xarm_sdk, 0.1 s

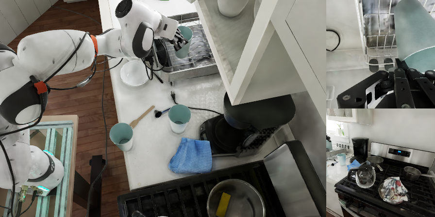R 603 412 239, 61 22 -76, -21 97 11, 2. Camera 473 -337 1136, 3 45 -89, 100 -6 0
arm.set_servo_cartesian([603.1, 411.9, 238.5, 171.6, 39.9, -173.2])
arm.set_gripper_position(23)

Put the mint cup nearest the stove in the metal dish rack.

arm.set_servo_cartesian([614.3, 415.2, 225.4, 170.6, 38.5, -175.3])
arm.set_gripper_position(1)
